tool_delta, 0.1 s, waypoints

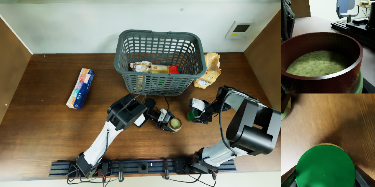R 320 766 277, -42 91 4, 29 9 95, 66. L 202 767 219, 88 5 -46, -46 -1 -89, 63. Camera 802, 1 88 48, 100 -2 0

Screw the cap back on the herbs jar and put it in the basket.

R536496460502499475484 L500500500501500499483
